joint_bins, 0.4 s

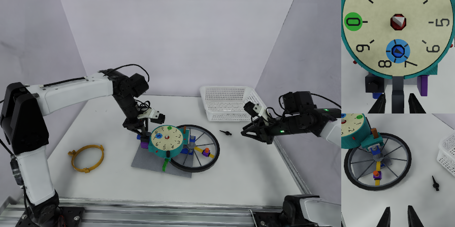R joints 5 60 51 -46 -35 -39, 254 -280 211, 42 61 -67, 83 -56 0, 23. L joints -39 106 97 -69 17 59, 273 114 173, -5 -34 -94, -98 17 -1, 24. Camera -174 11 666, 75 0 -66, 2 -100 2

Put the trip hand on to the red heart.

128 128 128 128 128 128 59 135 127 156 96 130 135 77
